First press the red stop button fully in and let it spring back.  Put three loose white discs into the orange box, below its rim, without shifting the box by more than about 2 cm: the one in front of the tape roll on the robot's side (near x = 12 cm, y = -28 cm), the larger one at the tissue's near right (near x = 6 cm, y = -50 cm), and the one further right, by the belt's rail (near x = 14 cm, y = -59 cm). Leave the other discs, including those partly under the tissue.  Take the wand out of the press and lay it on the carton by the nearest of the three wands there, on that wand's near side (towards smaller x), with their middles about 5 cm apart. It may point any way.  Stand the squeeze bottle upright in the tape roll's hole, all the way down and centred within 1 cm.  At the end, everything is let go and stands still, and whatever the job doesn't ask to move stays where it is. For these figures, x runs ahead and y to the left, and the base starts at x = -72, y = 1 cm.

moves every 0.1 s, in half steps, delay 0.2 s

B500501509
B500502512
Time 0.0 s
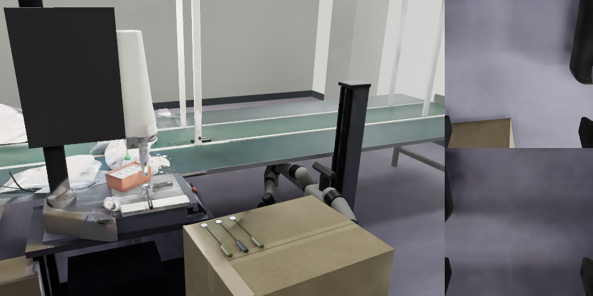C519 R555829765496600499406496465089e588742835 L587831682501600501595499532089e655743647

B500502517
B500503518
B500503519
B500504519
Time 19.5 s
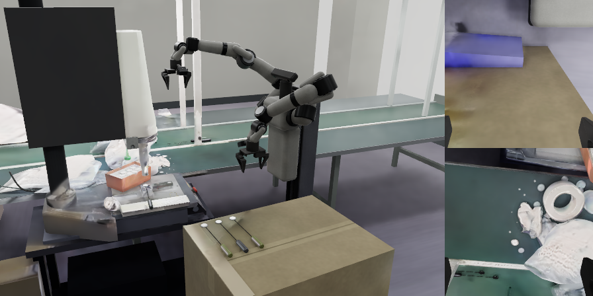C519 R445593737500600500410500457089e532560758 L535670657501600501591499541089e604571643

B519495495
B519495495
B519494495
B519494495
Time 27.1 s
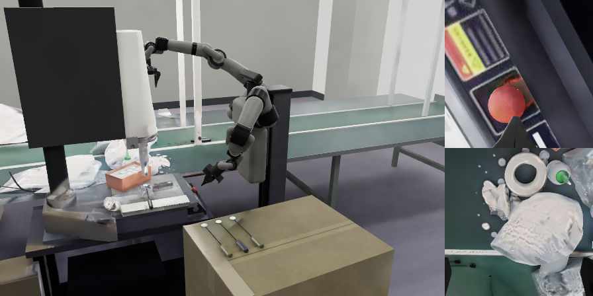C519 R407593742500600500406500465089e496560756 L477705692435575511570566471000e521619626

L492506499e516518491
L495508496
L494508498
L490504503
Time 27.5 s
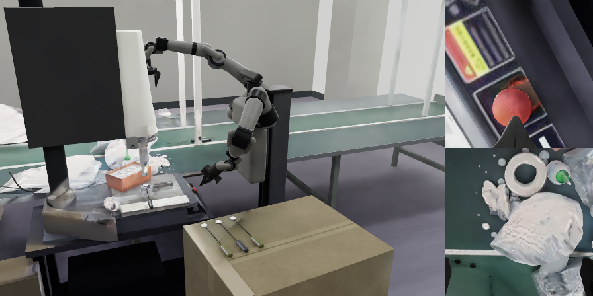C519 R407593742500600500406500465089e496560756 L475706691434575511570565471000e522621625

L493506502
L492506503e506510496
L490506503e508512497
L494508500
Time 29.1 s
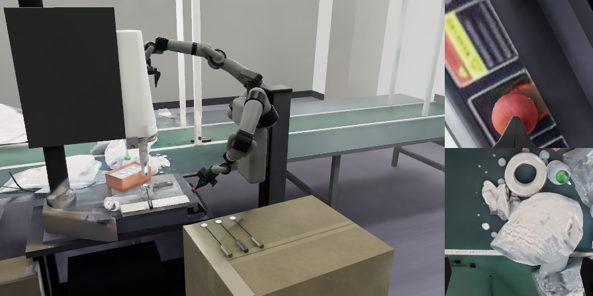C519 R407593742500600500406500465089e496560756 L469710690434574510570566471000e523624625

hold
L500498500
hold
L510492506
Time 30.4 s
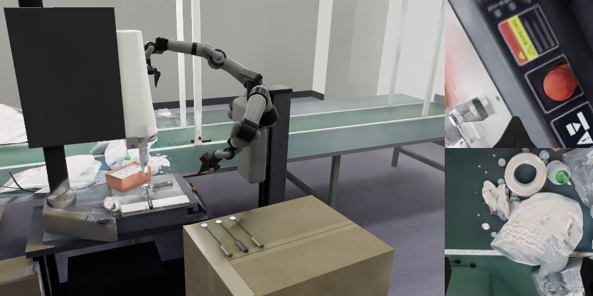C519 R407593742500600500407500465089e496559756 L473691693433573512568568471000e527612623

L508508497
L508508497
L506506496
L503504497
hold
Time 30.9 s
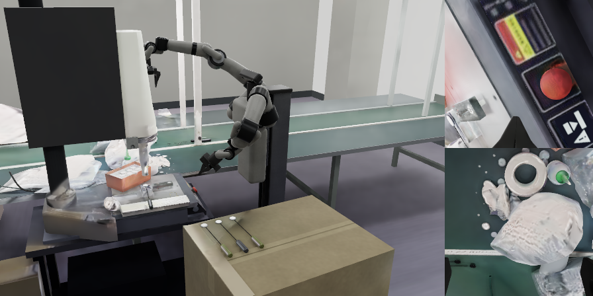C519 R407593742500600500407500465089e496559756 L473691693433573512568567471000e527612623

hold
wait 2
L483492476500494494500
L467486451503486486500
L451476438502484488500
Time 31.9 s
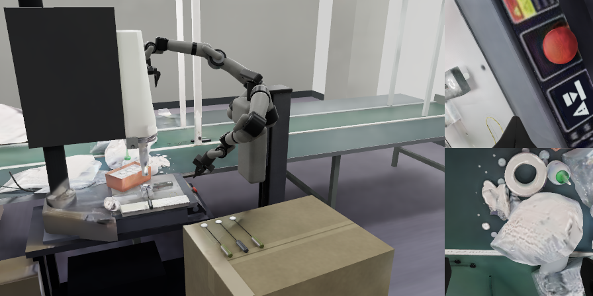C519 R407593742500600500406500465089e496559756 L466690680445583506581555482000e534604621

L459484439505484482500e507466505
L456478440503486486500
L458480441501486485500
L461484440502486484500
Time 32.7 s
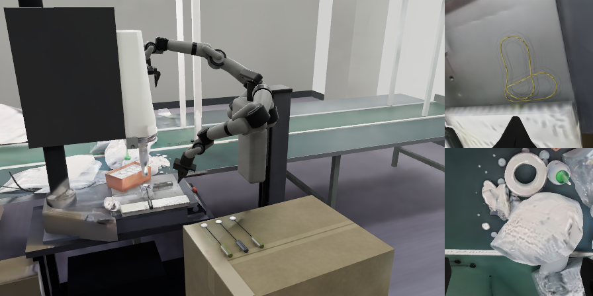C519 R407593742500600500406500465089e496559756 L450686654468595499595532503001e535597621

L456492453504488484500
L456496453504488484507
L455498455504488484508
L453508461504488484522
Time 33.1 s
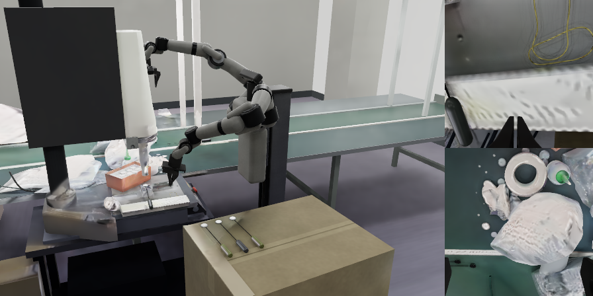C519 R407593742500600500406500465089e496559756 L441683642479598497597521514004e529598622

L449512465506490485518
L452514473505492487510
L468510483501496492500
L473514487498498495517
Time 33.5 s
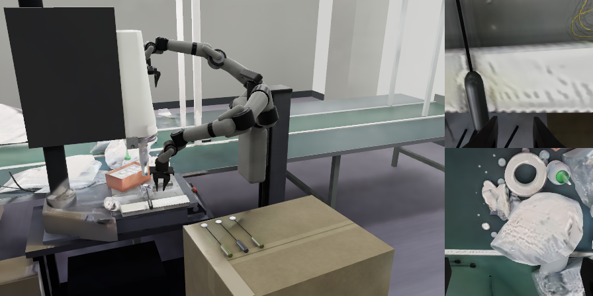C519 R407593742500600500406500465089e496559756 L433685633491600500597509524025e521602625

L475518486498498493516
L476518484498498495509
L480516490500498496500
L481512493
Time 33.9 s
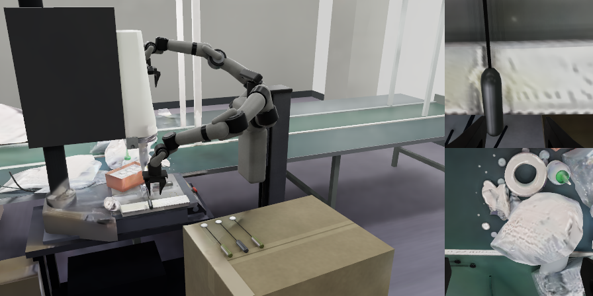C519 R407593742500600500406500465089e496559756 L429688630496600500596504528040e516605627

L484508492498500499500
L488506493
L490506494496500499500
L490506494
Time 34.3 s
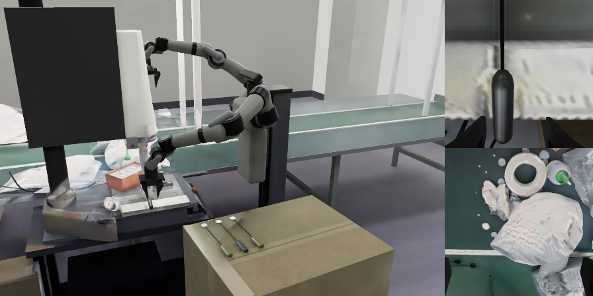C519 R407593742500600500406500465089e496559756 L427691629498600501595501530041e512608629

L488506493499500497500
L488504491
L491502495
L494502498
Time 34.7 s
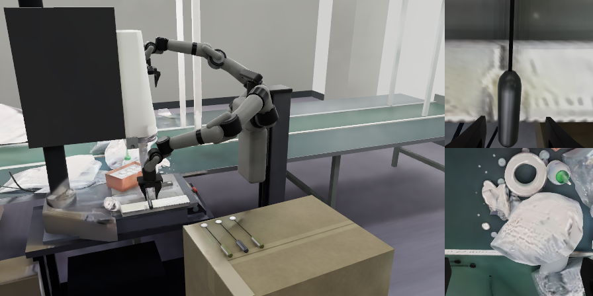C519 R407593742500600500406500465089e496559756 L425692627500600502595499532041e510609630

L496500499
L495498496
L495498496
L495498496
hold
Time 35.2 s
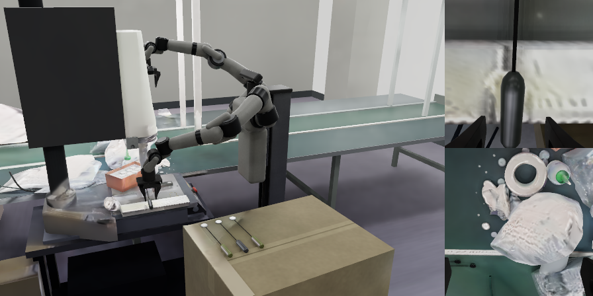C519 R407593742500600500406500465089e496559756 L425692627500600502595499531041e510610631

hold
hold
hold
L500502500
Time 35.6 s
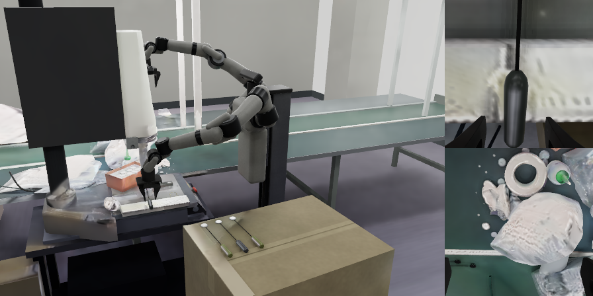C519 R407593742500600500406500465089e496559756 L425692627500600501595500531041e509610631

L502506501
L502510501
L502510501
L500510500
L501510498497502501500
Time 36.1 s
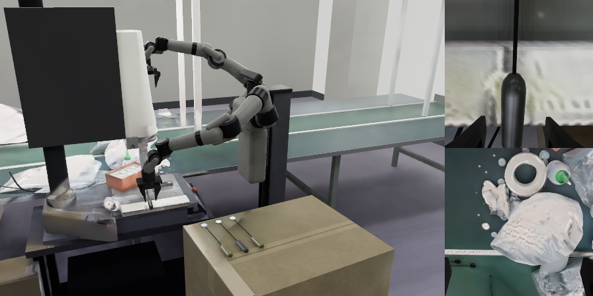C519 R407593742500600500406500465089e496559756 L425694628501600501595499530041e509611631

L499510497
L499508497
L498510499
L498512499
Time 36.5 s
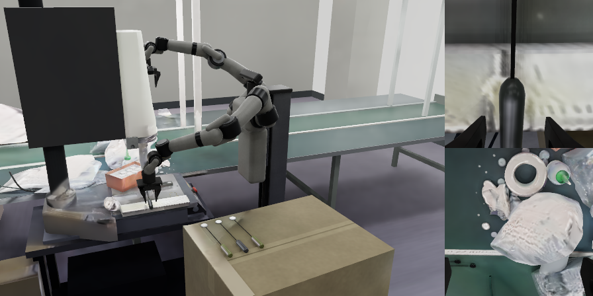C519 R407593742500600500406500465089e496559756 L425695628501600501595499530041e509612631

L498512499
L498510499
L499508497
L497510497
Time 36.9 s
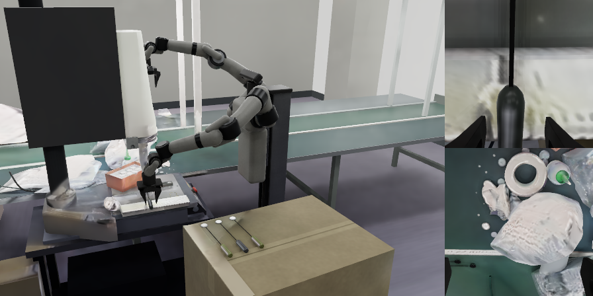C519 R407593742500600500406500465089e496559756 L425697628501600501595499530041e509613631

L497510497
L499510497
L498510499
L500512500
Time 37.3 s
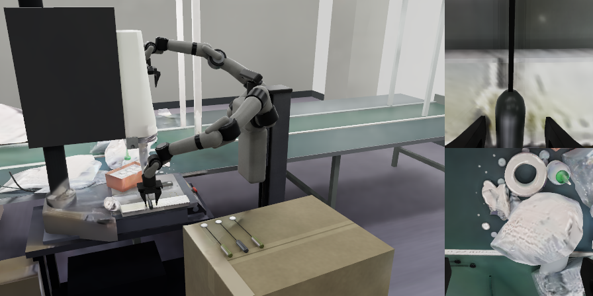C519 R407593742500600500406500465089e496559756 L425699628501600501595499530041e509613631

L500500500
L500500500
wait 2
L498498499500500500460
L498496499500500500460
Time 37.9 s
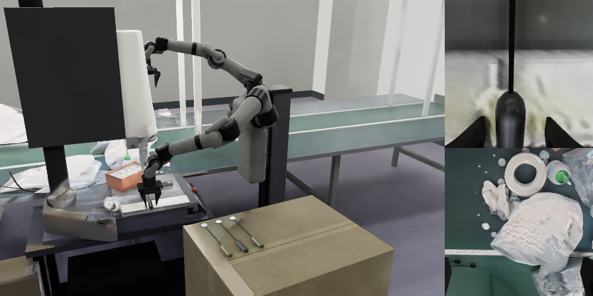C519 R407593742500600500406500465089e496559756 L425699628501600501595499530041e508614631

L502500501500500500473
L500498500500500500483
L500498500500500500484
L500498500500500500484
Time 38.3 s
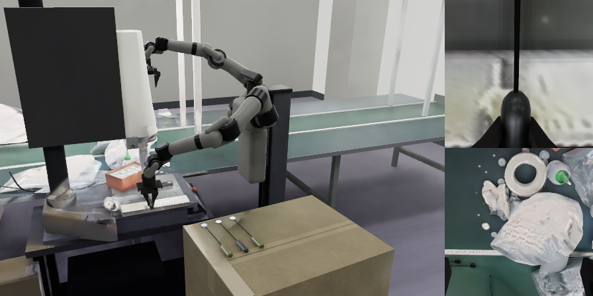C519 R407593742500600500406500465089e496559757 L425699628501600501595499530017e509613631

R506528500501490503500 L504478500
R512558502504480506500 L508458497
R509544505503486503500 L506462496
R505534510502488505500 L530466501
R505538508503482510500 L559472514
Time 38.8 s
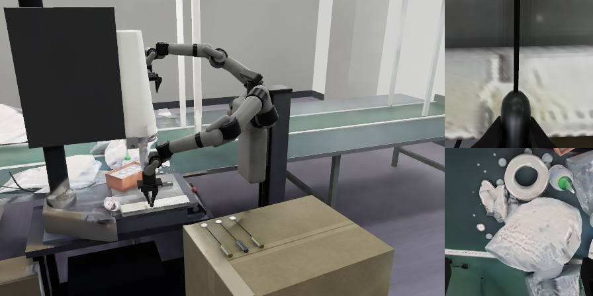C519 R409602741500600502410501457089e498559759 L425695627500600500596500528017e510611630

R511542504502484505500e512498541 L552478509
R507538505502486505500e506500541 L546468498501494503490
R505542504500486506500 L556466504501494503490
R508550512503488503500 L561470508
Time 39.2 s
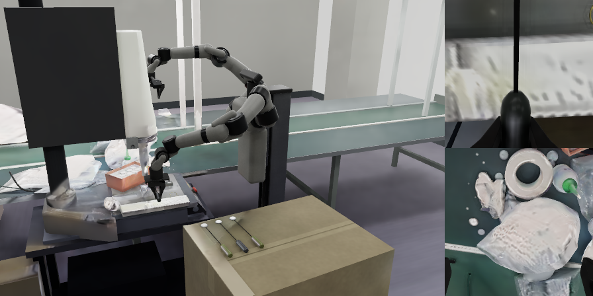C519 R410610741494600503416497446089e501558764 L435690629500600500596500528017e518605626

R508546507502486505500 L556462498
R506544502502484507500e502506539 L560456495500494500490
R509544505504484506500e499510547 L562454496500492500490
R505542504500484506500 L563464481502492501490
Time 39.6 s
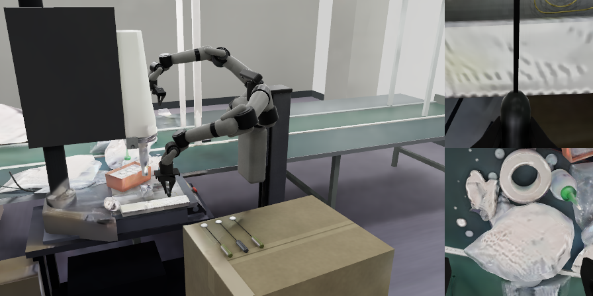C519 R412621744491599506422497437089e501559769 L447684631501600500596499528017e528598623

R506554511502486505500 L563472469502494501490
R509554510503484503500 L567480459502494501490
R509550504503482503500e493514536 L564484460
R507548503502484505500e492518544 L561488459502496501490
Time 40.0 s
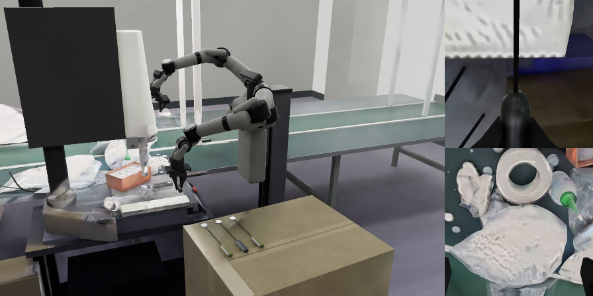C519 R413628744486599506429494430089e502560774 L458679626501600499595500531017e539592621

R509552505500486504500 L560490454502494501490
R505532508501492503500 L536492473
R505532504501492503500 L533492470
R504540501500488504500e491516529 L541496464499498502490
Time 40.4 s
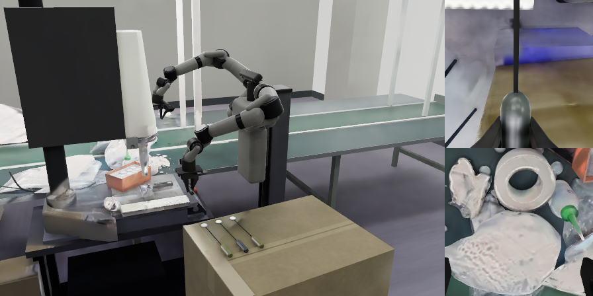C519 R415638744482598507438494422089e500563780 L471677617501600500594499534017e551588621

R511554504503484503500e489522534 L559496447
R508536507500492500500 L536496460
R505530504501492503500 L531492465
R504538501502486505500 L539494459499500502490
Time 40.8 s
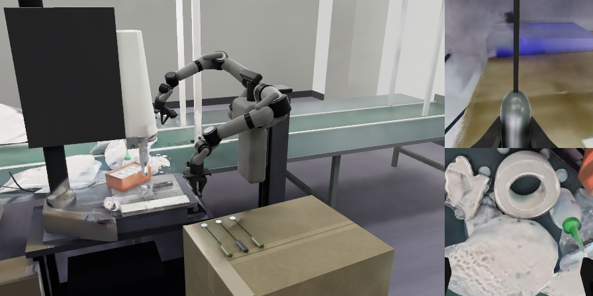C519 R417646745480598507445495417089e499565783 L479677610501600501593499536017e558587622

R510550502502484505500e490516522 L556496442
R507536505501490503500e491518524 L538498457497494501490
R507534503499492502500 L536498460
R504536501500488504500 L542498456
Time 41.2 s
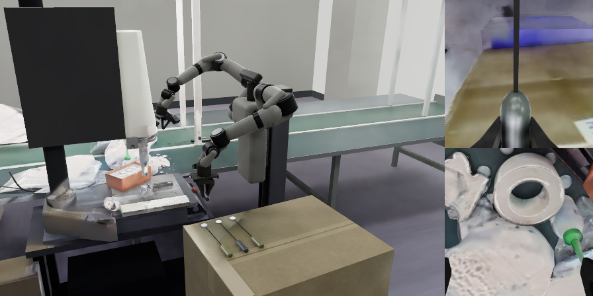C519 R419655745478597506453495412089e498567785 L487677603501600501593499536017e564585623

R508546501502484505500 L559498441497496501490
R507536503503490503500e492516516 L542500456498494499490
R507536503501490503500e488518519 L539502466
R506540502500488504500 L543502461500498500490
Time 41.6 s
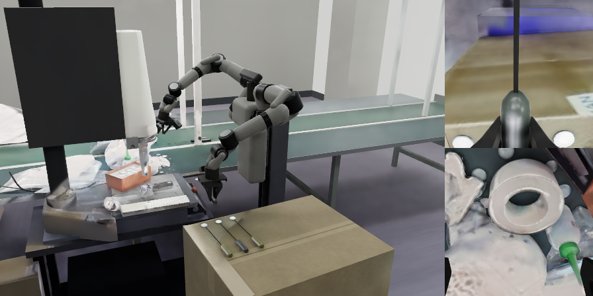C519 R419661745473596505461494408089e496569787 L495677594500600500593500537017e570585625

R509552505503486503500 L558500443
R511538504503492499500 L542500458
R508534501501490503494e490518515 L539500466
R507540498502484505494e487522517 L544500459499498502490
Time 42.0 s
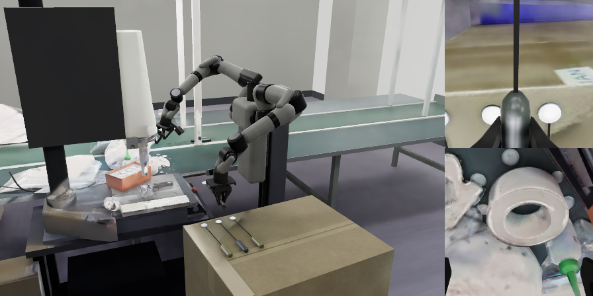C519 R421669747471596505468495405089e494572789 L503677587500600500592500539017e573584626

R515556501501484503500 L558502443
R510538508502492501500 L542500458
R510534502501492503494 L537500465
R507540498502486505494 L541498460500500500490
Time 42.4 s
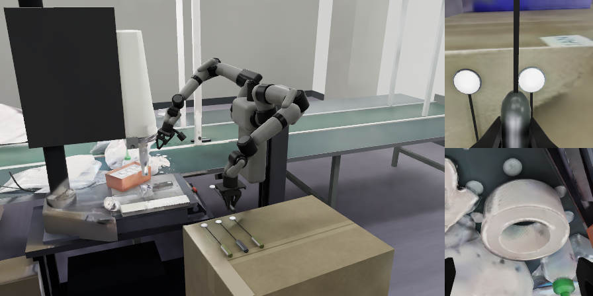C519 R422675746468595504477496403083e492575791 L511678580500600501592499539017e575584627

R511552498502482505500e480526512 L556500442
R513540499502490501500e485526516 L537496460
R511538498498492499491 L534498466497496501490
R502538505500488504491 L540496457
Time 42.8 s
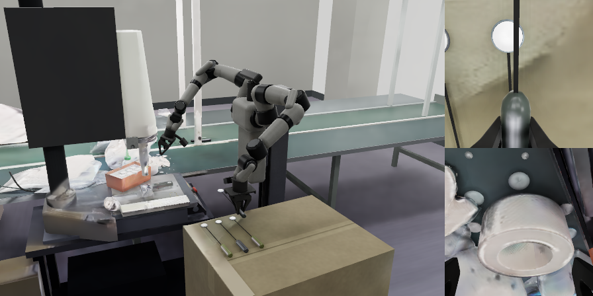C519 R425685746466594502487497401077e489578791 L521678572502600501592498540017e575585626

R506550502502486505495 L556496442
R509538504504492501500 L538498463
R505536498501490503492e485524507 L534500466500496500490
R499540497500486504492e481530510 L539498459
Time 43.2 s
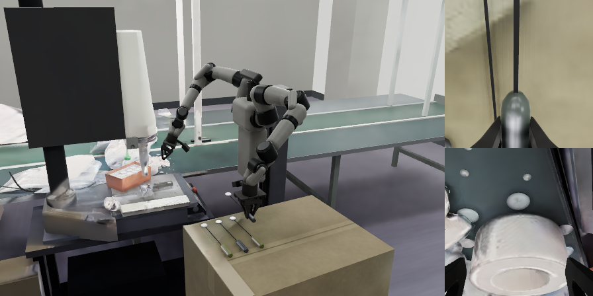C519 R426693747463593501494498400068e486582792 L529678564501600500591499541017e575586626

R504548501501488503500 L546498451
R509540505502492501500 L533500470
R497528501501494503500 L522508476499498502490
R489524496499494502500 L512514479
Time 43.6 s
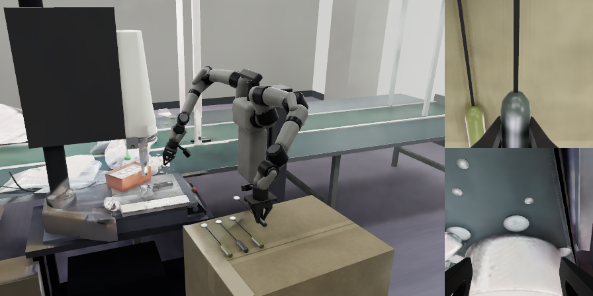C519 R425699747460592499502500400060e482587792 L538678557502600501591498542017e573587624

R491524496499494502500e487522501 L513516482
R494520498e490520505 L512514485
R494514498500496500500 L509510486
R495512502 L507506488
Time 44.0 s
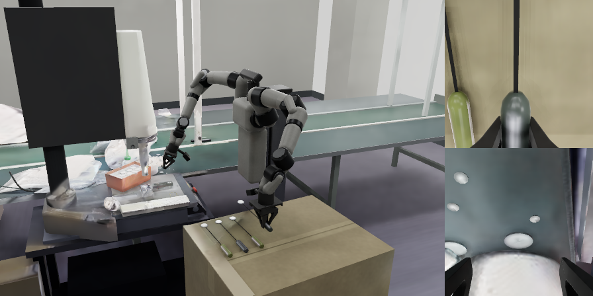C519 R424704746459591497506500400060e480590791 L541682554501600501591499542017e570589622

R493508502 L506504490497498501490
R496506494499496502500 L504502491
R497506492 L505504491
R496508494 L509504488
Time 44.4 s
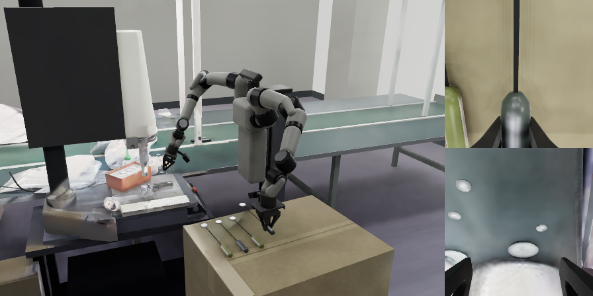C519 R423706747459591498507501400060e479592791 L542683553500600501590499543017e569591621

R495508496 L504504491
R495504496 L500500494
R496500494e500506506 L497498497
R494496493 L497496497
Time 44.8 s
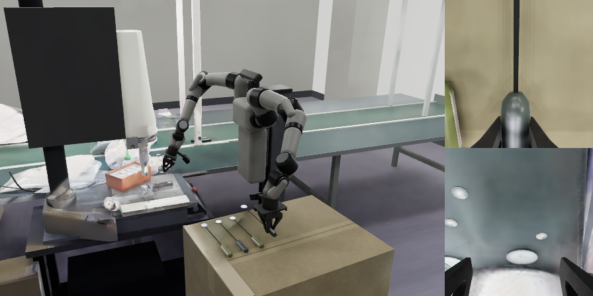C519 R423708747460591498507501400060e478593791 L543684551501600501590499543017e568591621

L497496497
R502500505 L497496497
R503502503 L497496497
hold
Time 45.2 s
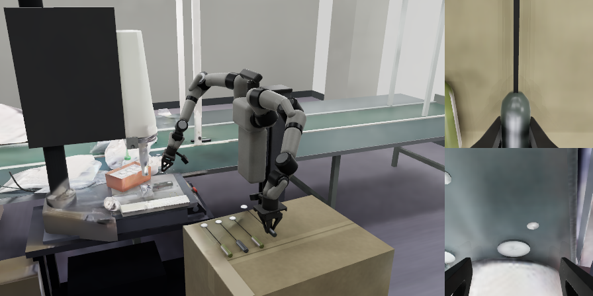C519 R421707746458591496508500400060e478593791 L543684551501600500590499543017e568591621

hold
hold
hold
hold
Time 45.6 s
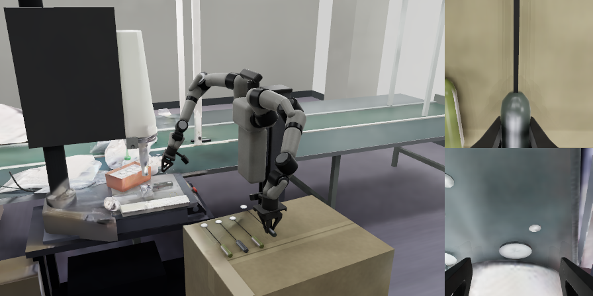C519 R422707746458591497508500400060e478594791 L543684551500600500590500543017e568592621

L500504500
L499508502
L499510502
L501510503
L501512503
L504512501
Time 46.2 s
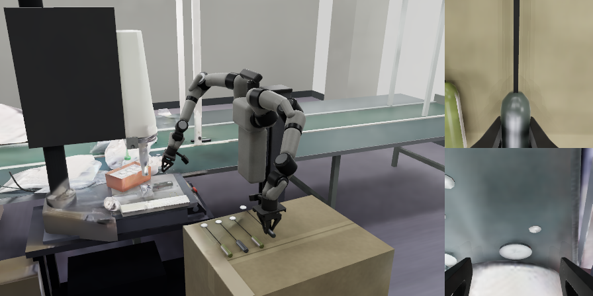C519 R422707746458591497508500400060e478594791 L542685551500600500590500543017e568592620

L504514501501500498490
L504510500
L504510501
L504510500
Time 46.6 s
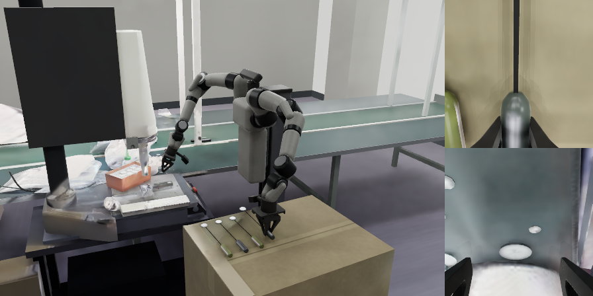C519 R422707746458591497508500400060e478594791 L542687551500600500591500542017e567593620

L504512500
L506510500
L504510501
L504508500
